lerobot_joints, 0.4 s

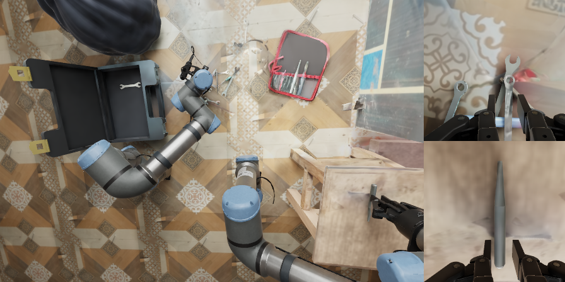R joints 14 -96 60 -54 -90 97, 219 -611 558, 0 0 -100, -11 99 0, 24. L joints 50 -67 100 -117 -75 -110, 563 62 86, 9 24 -97, 93 -37 -1, 25. Camera 470 -143 1175, -21 9 -97, 10 -99 -12
{"right_j1.pos": 13.5, "right_j2.pos": -95.7, "right_j3.pos": 59.6, "right_j4.pos": -53.9, "right_j5.pos": -90.0, "right_j6.pos": 96.6, "right_grip.pos": 27, "left_j1.pos": 49.8, "left_j2.pos": -67.3, "left_j3.pos": 99.7, "left_j4.pos": -117.0, "left_j5.pos": -75.5, "left_j6.pos": -109.6, "left_grip.pos": 29}

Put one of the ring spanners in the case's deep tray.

{"right_j1.pos": 13.5, "right_j2.pos": -95.7, "right_j3.pos": 59.6, "right_j4.pos": -53.9, "right_j5.pos": -90.0, "right_j6.pos": 96.6, "right_grip.pos": 27, "left_j1.pos": 46.5, "left_j2.pos": -65.9, "left_j3.pos": 98.8, "left_j4.pos": -117.1, "left_j5.pos": -74.5, "left_j6.pos": -110.5, "left_grip.pos": 29}
